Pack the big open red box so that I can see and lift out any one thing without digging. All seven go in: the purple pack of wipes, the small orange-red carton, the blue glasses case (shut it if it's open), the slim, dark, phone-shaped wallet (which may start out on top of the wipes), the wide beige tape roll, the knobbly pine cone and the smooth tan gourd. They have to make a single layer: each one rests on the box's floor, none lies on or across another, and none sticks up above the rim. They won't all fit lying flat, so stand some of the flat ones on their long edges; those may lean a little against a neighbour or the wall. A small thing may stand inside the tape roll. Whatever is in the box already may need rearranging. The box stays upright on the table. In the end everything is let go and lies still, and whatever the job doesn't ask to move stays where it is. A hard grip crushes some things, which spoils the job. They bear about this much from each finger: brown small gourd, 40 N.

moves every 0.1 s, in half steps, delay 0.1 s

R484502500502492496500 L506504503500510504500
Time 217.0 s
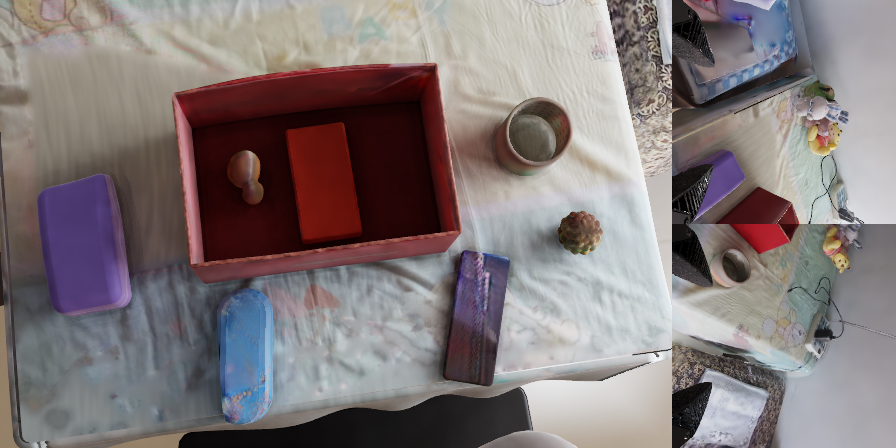C578 R610694316459558571585497552092e590689211 L390697283519558579597499477092e433686178

R466506500505484492500 L512508503501518510500
R426514498508466483495e519492458 L524522505500538520500
R396518499513452475495e536486447 L535530508499556528500
R380526493513442469491 L539538508498566534500e436464479
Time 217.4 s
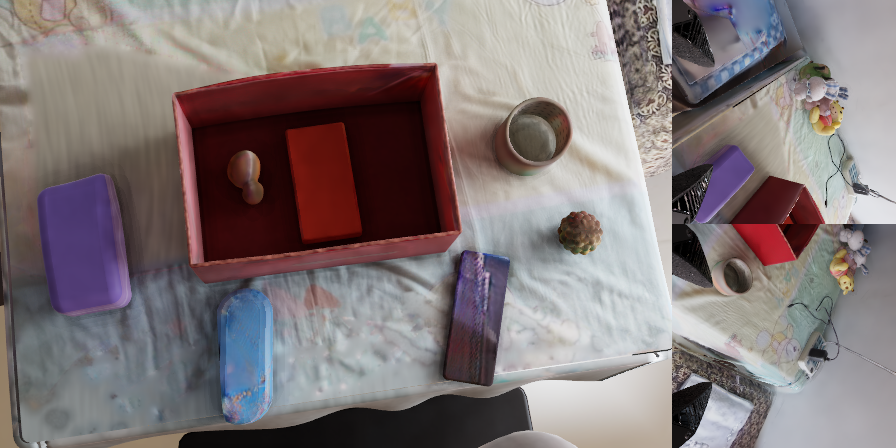C578 R597695317451558565570482569090e592689207 L395700285531561573586514451092e428683176

R374530495513440469493 L541540508498568536500e427458490
R372530496513440469492 L540542506498568536500
R372528496513440469494e567474511 L542540506498570536500
R372526496513440469492e571472532 L539538508498570536500
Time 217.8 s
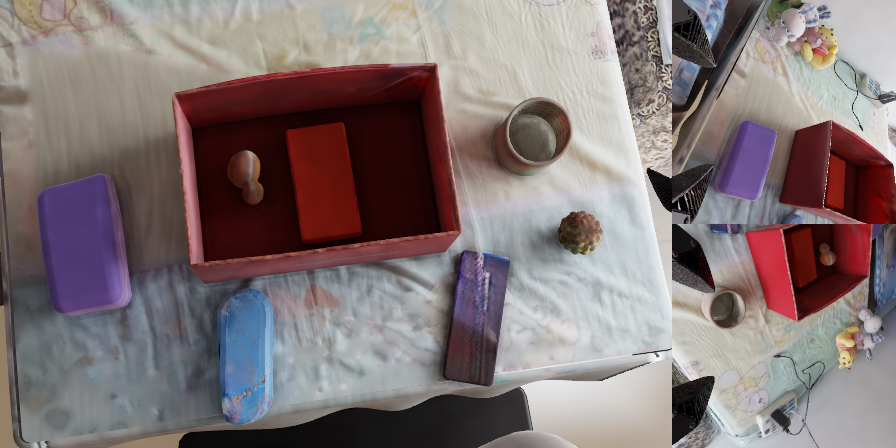C578 R571699317441564549528460587081e600686207 L404707287546571553545533417092e414675178

R372530492514438467494 L539536512498570536500
R371526498515440469492 L539536512498570538500e428442555
R373522501515440469494 L539536512500570538500e433440561
R371520500515440469492 L537536508500570538500
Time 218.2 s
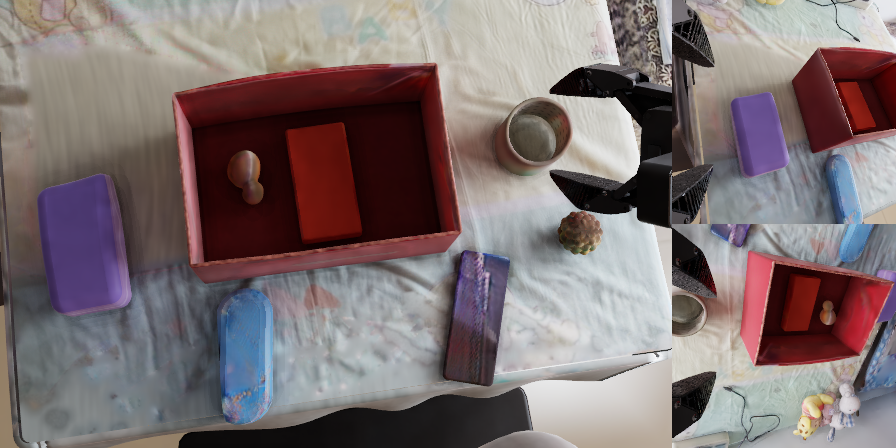C578 R545705316440574529479450584072e608682220 L413713289546584529488538408092e402666189

R371520500518438468494 L539536510498570536500
R371520500518438468492 L541534514500570536500
R373518503516440467494 L540532516500570536500
R371516504517440470492 L540530516500570536500e505484589
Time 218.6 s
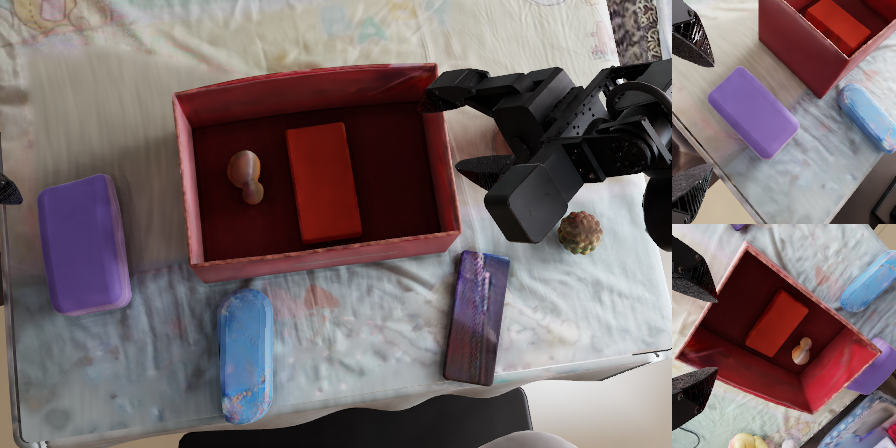C578 R519710316450585514434452558064e601678243 L420721291530595509435527429092e398661205

R371516504517438470494e419458622 L544528519502570536500e511484588
R373518505518440468492e405444619 L539528514502568536500
R377516507518440468494 L541526514501564532500
R381516505517442470493 L531518513500546522500
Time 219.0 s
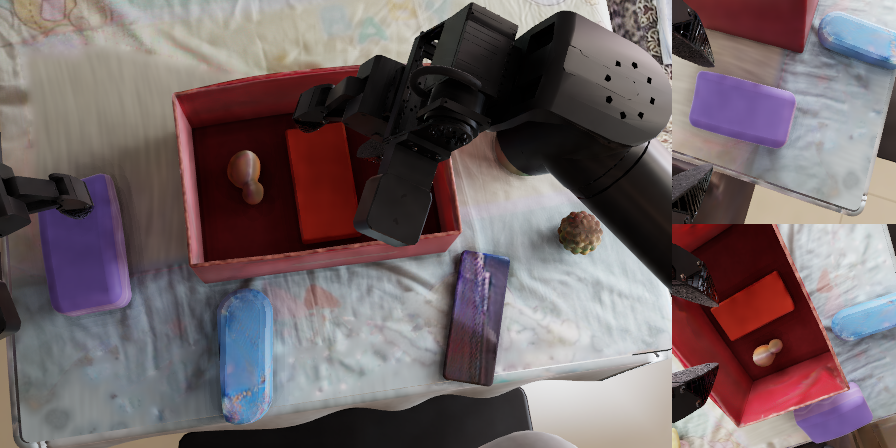C578 R493714316466594505408465517056e582669264 L428727293506600501405506470092e401659220

R389514508517446470495 L523510510501528514500e502478536
R419510507512462477495e402418556 L508506505499512508500e488470517
R449504507508478485500e438432538 L496500500500504504500
R487504511505490490500
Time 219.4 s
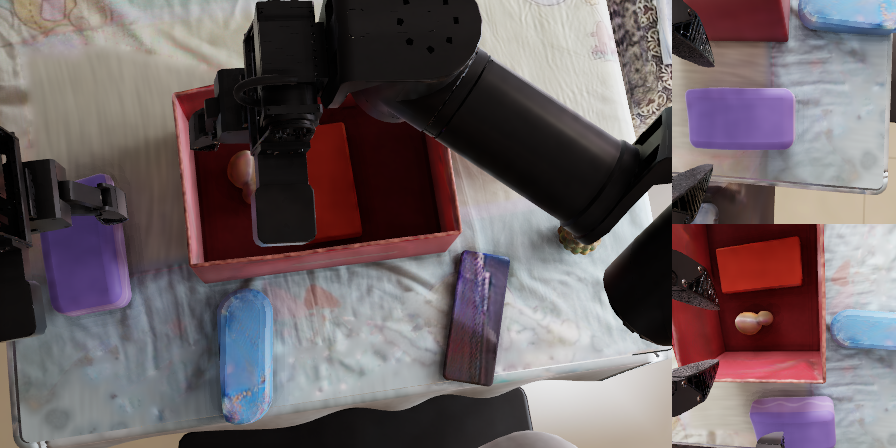C578 R476717317479598506403480487050e563657276 L431728295500600500402500482092e402657227

R494500503
hold
hold
hold
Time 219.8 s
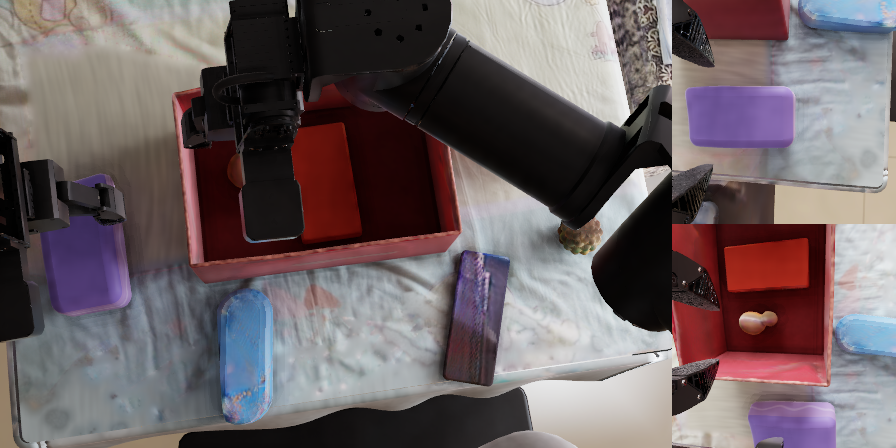C578 R475717317480598506403481485050e560654278 L431728295500600500402500482092e402657226

hold
R500526500
R498552500
R498596498
R496624496
R501628494
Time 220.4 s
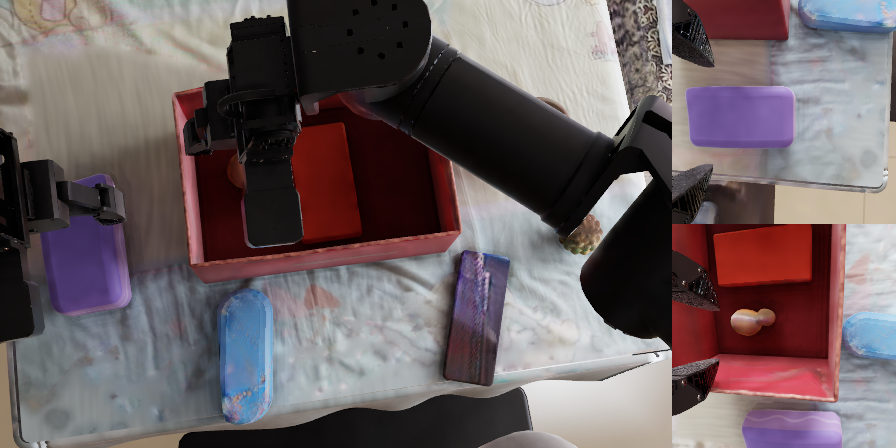C578 R473734318479598507403480485050e557654277 L431728295500600500402500482092e402657226

R501618494
R502576496
R521540510505498490500
R511514509503498494480
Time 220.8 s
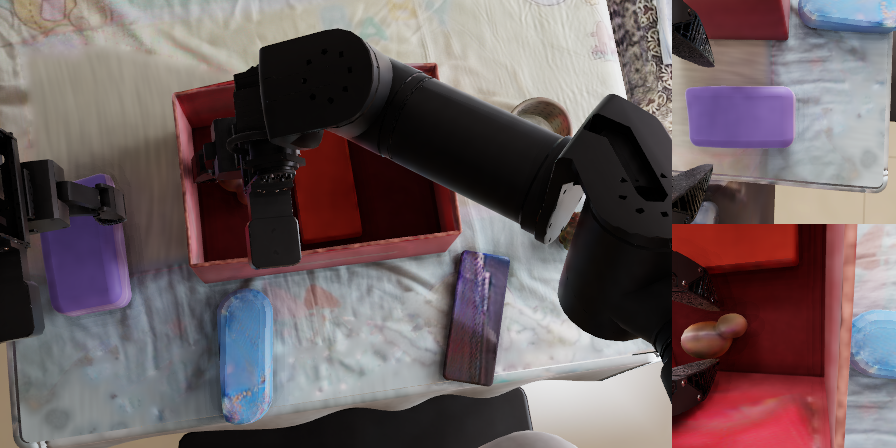C578 R473750317479598506403480486050e552653276 L431728295500600500402500482092e402657226

R504506504498498498480
R500500504498500498485
R502502504498500496491
R500502502498498498491
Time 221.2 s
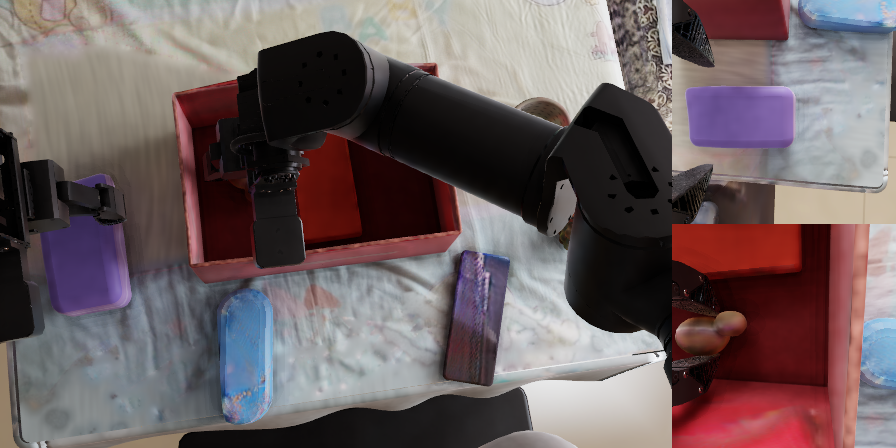C578 R474750317479598507403481485039e551651277 L431728295500600500402500482092e402657226

R498502500498498498491
hold
hold
R502486502500500500490
R502470500
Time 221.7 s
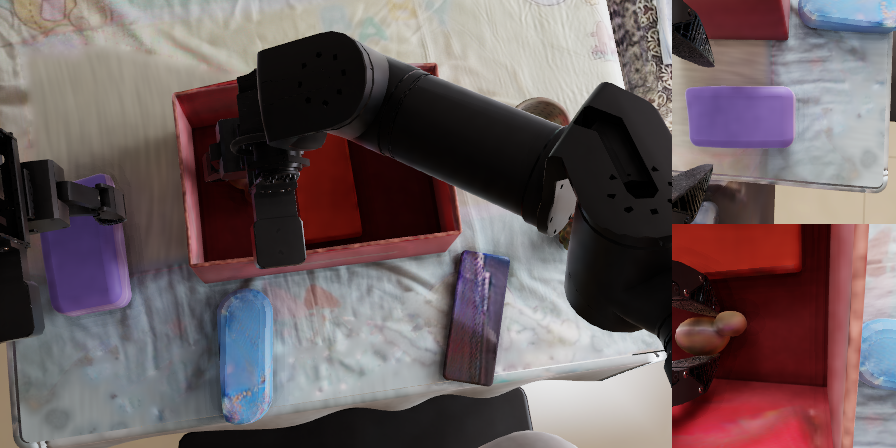C578 R474750317480598506403481485039e553650278 L431728295500600500402500482092e402657226

R514452498500484502490
R531444491500466502490
R555458494502448500490
R570478489502432500490
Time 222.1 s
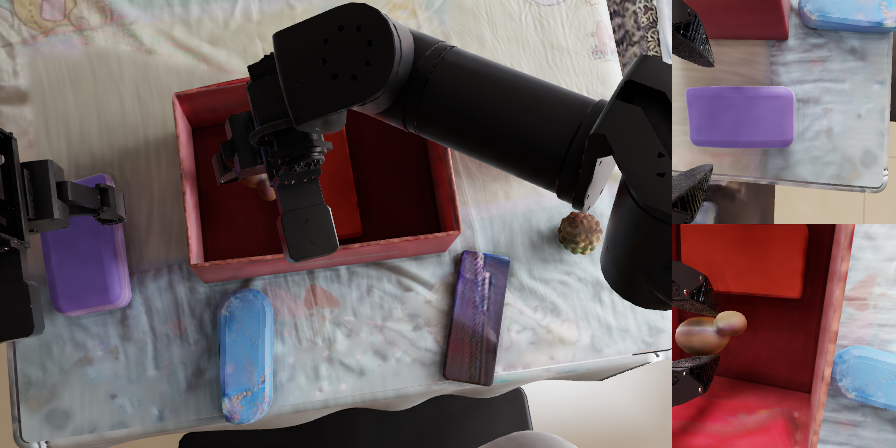C578 R480741314477597501410480462039e558645282 L431728295500600500402500482092e402657226

R581488491502428498490
R585490493502428498490
R584490487500426498490
R584490483500424498490
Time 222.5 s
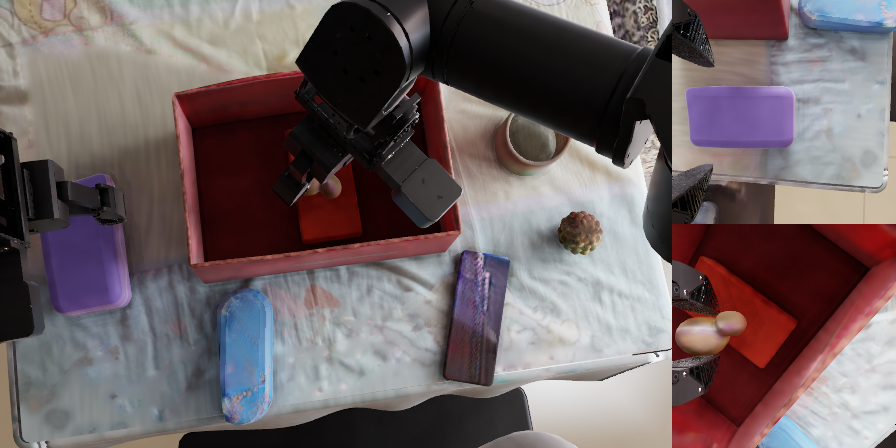C578 R496739311480597489444480420039e564634286 L431728295500600500402500482092e402657226

R584490483502424498490
R587492479500424498490
R577520480500436498490e544480503
R566546485500446496490e532506499
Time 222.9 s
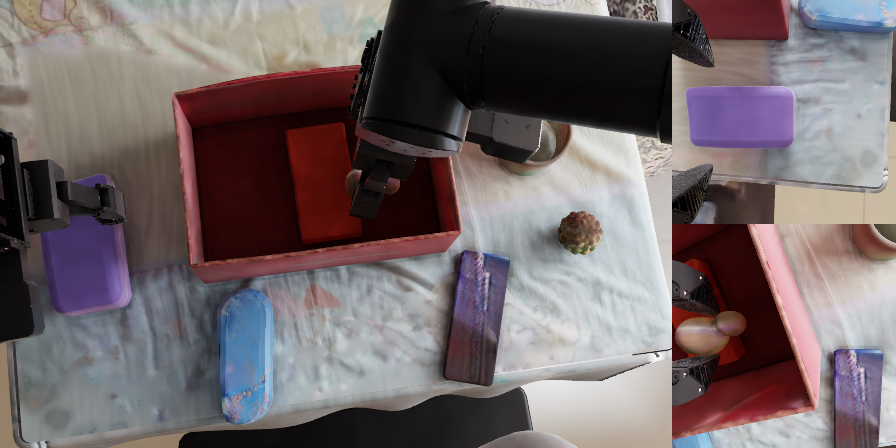C578 R512739309488598482493482402039e571628288 L431728295500600500402500482092e402657226

R536558482498472498490
R514560485498494498490
R505540494
R501522494
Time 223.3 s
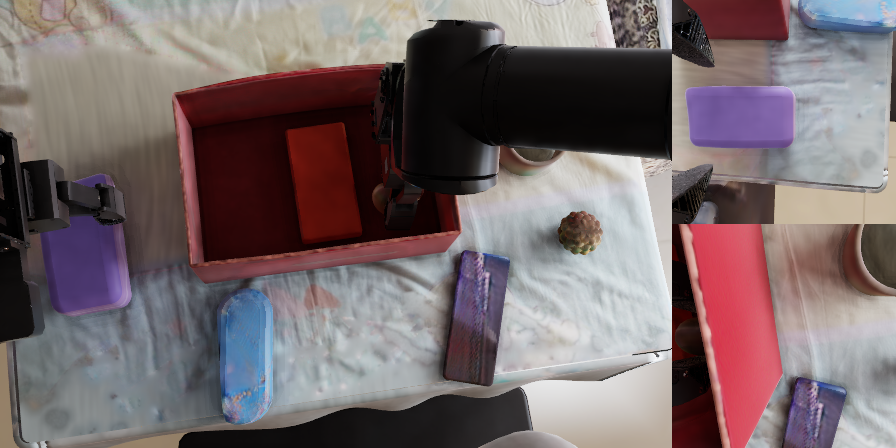C578 R516749307492598481504481402039e573631287 L431728295500600500402500482092e402657226

R500508498
R500504496
R500502496
R500502496
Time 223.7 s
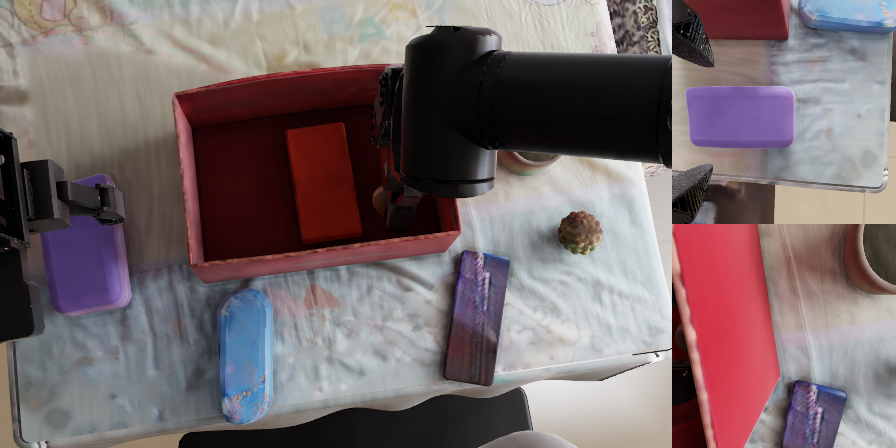C578 R516750307492598481504481402039e572632287 L431728295500600500402500482092e402657226

R500502496
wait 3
R498500498498500500514
R500500498498500500507
hold
hold
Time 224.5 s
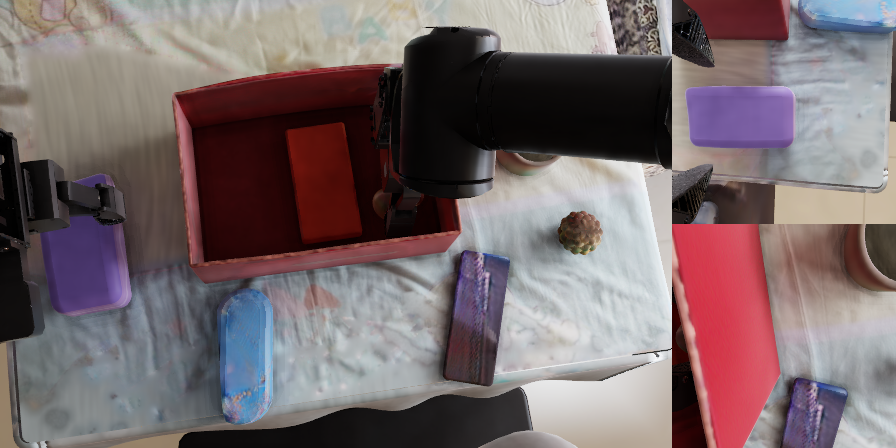C578 R516750307492598480505480402046e572632287 L431728295500600500402500482092e402657226

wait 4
R500492502
R500484502
R500462500
R498444500
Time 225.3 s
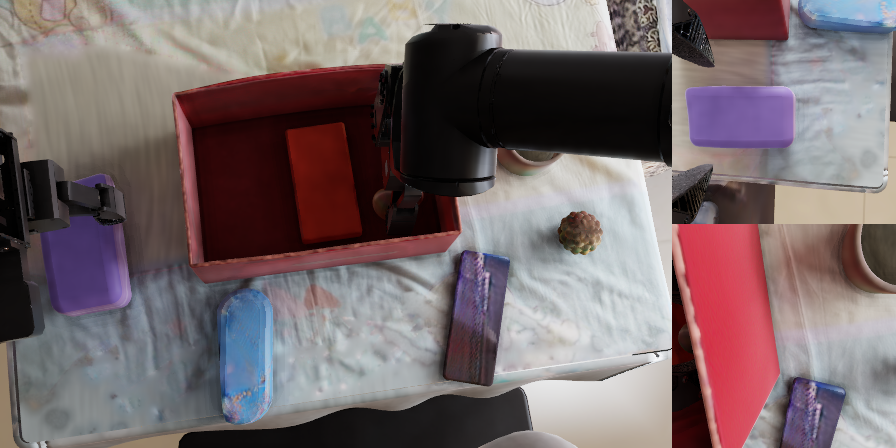C578 R517747307492598479504480402046e573631287 L431728295500600500402500482092e402657226

R481448512504528498507
R468462519505556494507
R454478517505568492515
R450488519505574492512
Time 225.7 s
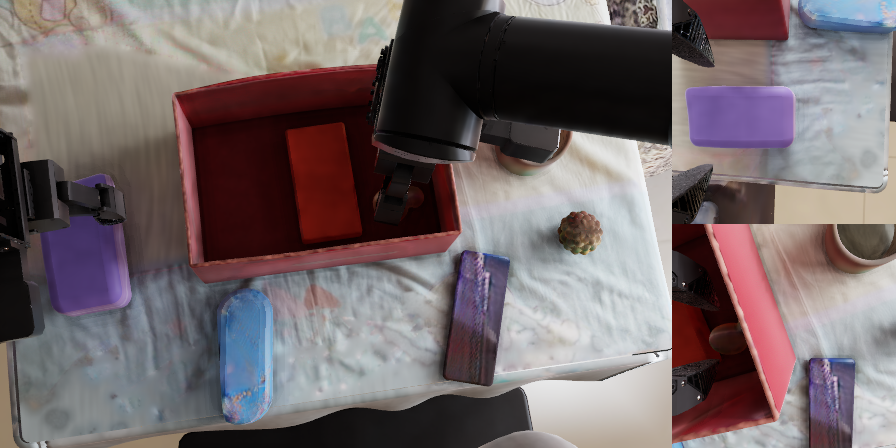C578 R514739311492599487470486406054e571631287 L431728295500600500402500482092e402657226

R448492515503576494518
R454494515503576494513
R454494515501580492517
R454496517501586490512
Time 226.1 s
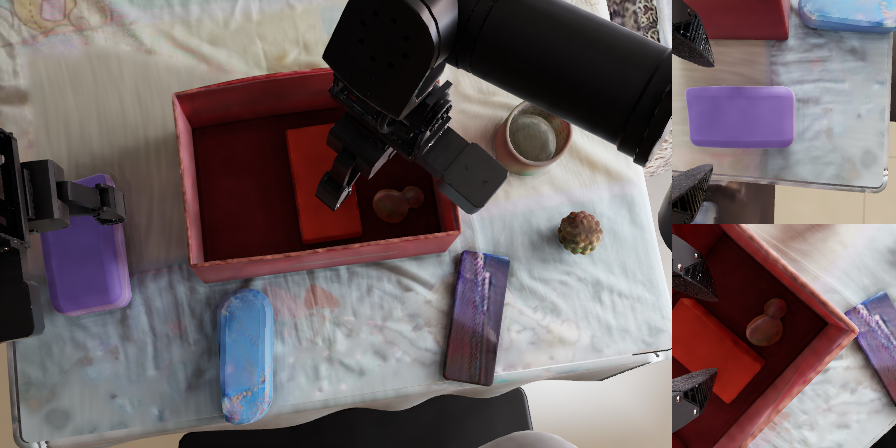C578 R505738315492600496427492432073e565640284 L431728295500600500402500482092e402657226

R458496518501584488516
R465498510501578490512
R472500499500548496510
R483498494498526498506
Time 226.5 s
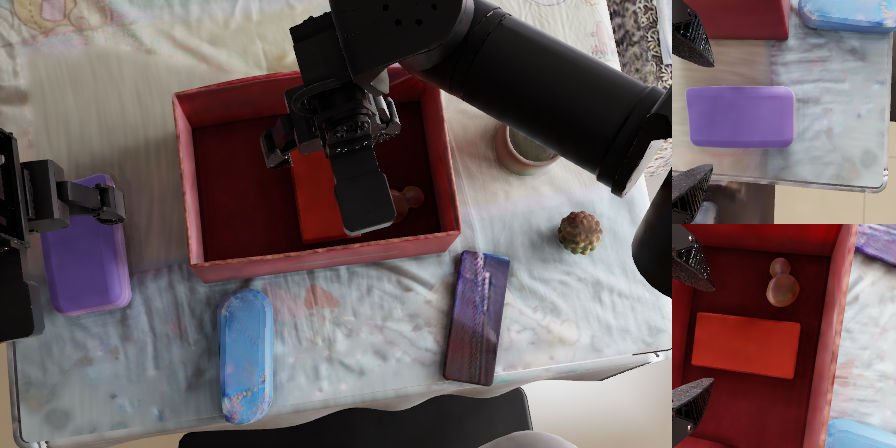C578 R498737319499600501403499478089e564647282 L431728295500600500402500482092e402657226

R492498499498512498500
R490498495
R494498495
R496498498
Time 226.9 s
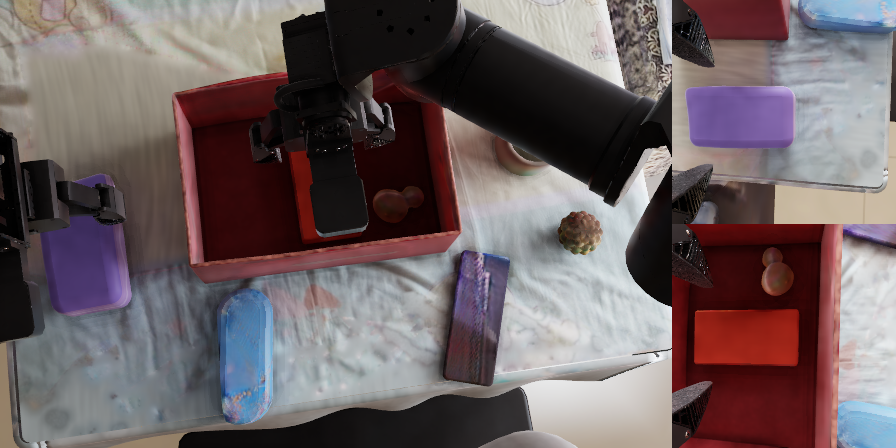C578 R497737319500600501401500483091e564648281 L431728295500600500402500482092e402657226

R496498498
R496498498
R496498498
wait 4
R500522500 L500530498
R500542500 L498558496
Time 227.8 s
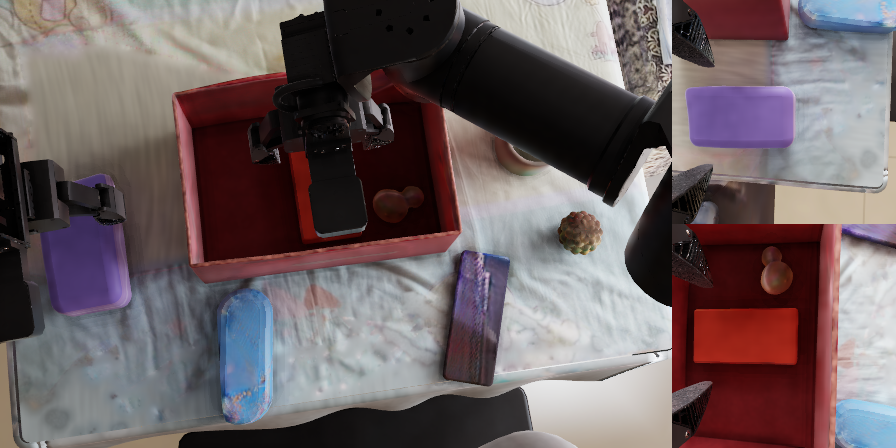C578 R496738319499600501402499483091e562649280 L430730295499600501402500482092e403658226

R506568499 L501592490498498500500
R506582497 L501610492498496498500
R508560497 L505580490
R508530499 L503538492
